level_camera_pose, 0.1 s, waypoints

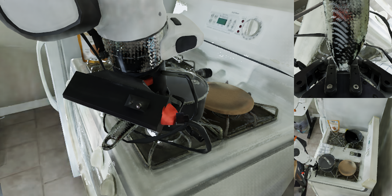R 19 253 322, 17 94 29, -88 1 47, 21. Camera 349, 2 52 85, 100 -4 0
R505563330517594529412501547021

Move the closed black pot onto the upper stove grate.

R504564330515594529412500547006
